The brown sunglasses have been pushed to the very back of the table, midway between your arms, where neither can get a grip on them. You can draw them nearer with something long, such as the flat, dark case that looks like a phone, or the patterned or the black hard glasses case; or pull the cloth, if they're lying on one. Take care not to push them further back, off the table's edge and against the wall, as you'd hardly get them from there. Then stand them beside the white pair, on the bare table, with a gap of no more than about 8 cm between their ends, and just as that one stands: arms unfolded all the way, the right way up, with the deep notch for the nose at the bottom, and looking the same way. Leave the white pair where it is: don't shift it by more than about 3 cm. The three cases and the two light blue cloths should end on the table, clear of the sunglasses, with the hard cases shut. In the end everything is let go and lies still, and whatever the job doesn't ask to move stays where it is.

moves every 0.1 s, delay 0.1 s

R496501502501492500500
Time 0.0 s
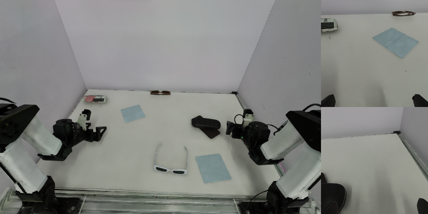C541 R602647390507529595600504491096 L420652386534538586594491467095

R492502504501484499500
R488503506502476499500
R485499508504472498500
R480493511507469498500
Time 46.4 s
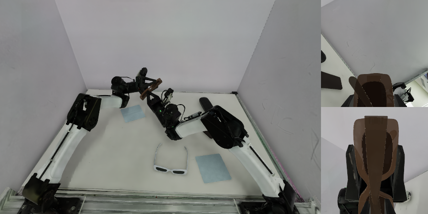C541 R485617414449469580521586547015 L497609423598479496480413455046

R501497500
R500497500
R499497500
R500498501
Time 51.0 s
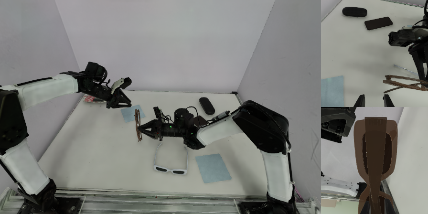C541 R478627358401509509511596526015 L467614386578560517522500402021

R494524454490478492500 L494498468512516520500
R495526454489478492500 L494496470512517520500
R495526454489478492500 L494496470511517519500
R495528455489478491500 L494497470510518519500
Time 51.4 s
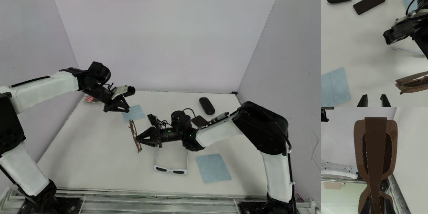C541 R477630347402514489511597522015 L465616379565574515506515401016

R496525467491484492500 L493497470509519518500
R497522478493489494500 L493496471509520518500
R497518489495493495500 L493497471508520517500
R497517495496496496500 L493497470507521517500
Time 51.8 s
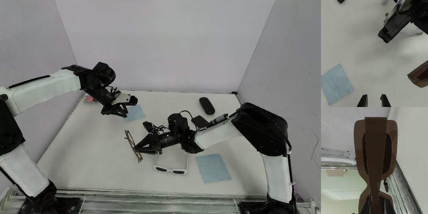C541 R477633338404517475512598518015 L464618372552585512484523404016

R497517496497497496500 L494497471506521517500
R496516497497497497500 L495496472505522516500
R496514498497497497500 L499499474503522516500
R497511498498498498500 L502503475501523515500
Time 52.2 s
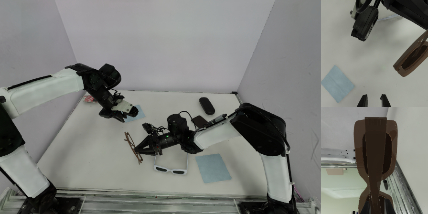C541 R477635338405518473514598516015 L463619366538592510461525412016

R498504498 L505508477499522515500
R499499498 L506512480497520514500
R499497499 L505512482496517512500
R499497500 L502507486496511508500
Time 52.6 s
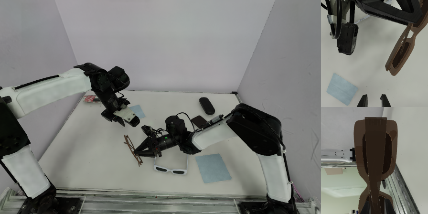C541 R476637337406519472515598515015 L465620362527596507442522422016

R500497501 L502504487496509506500
R500498501 L502503487496508506500
R500498501 L505504486495510507500
R500498501 L506506485495510507500
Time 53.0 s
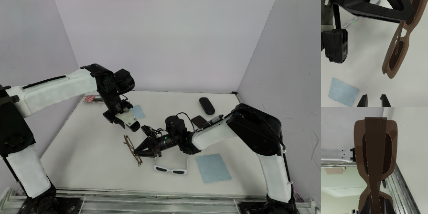C541 R476637337406519471515598515015 L465622361520598505432518429016

L504506485495509507500
L501504486495506505500
L500501488495504503500
L500500490495502501500
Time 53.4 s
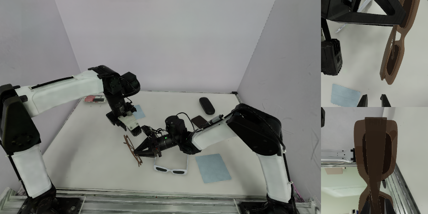C541 R476637337406519471515598515015 L467624359514599503425513436016

L500500491495501501500
L501500491495501500500
L501500491495500500500
L501500492495500500500
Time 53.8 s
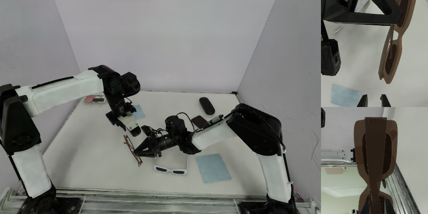C541 R476637337406519471515598515015 L467624358513599502424511436016

L502500493496500499500
L503500494497500499500
L502500496
L501500498
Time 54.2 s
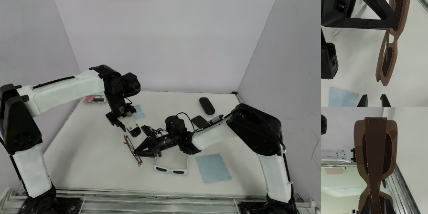C541 R476637337406519471515598515015 L467624357513599499423509436016

hold
hold
hold
hold
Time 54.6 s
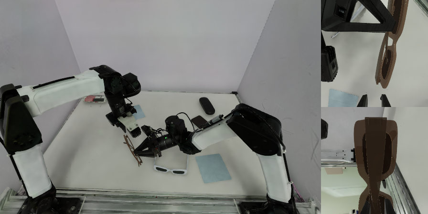C541 R476637337406519471515598515015 L467624356513599498423509437016

L503506497499503501500
L507512493498507503500
L509514491497508504500
L509515490497508504500
L504513493497505504500
L499511496497503503500
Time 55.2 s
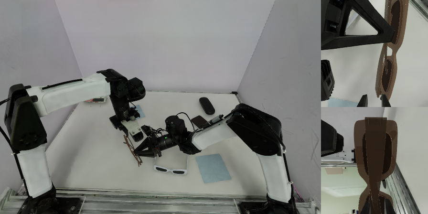C541 R476637337406519471515598515015 L470628354510599495420505440016

L496512497497502503500
L495513497497501504500
L494512497497501504500
L493513496496501504500
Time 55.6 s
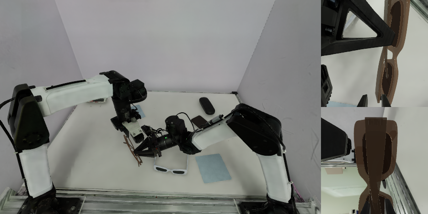C541 R476637337406519471515598515015 L470629354508599493419503441016

L492515496496501505500
L492514495496501504500
L493514495496501504500
L494513496497501504500
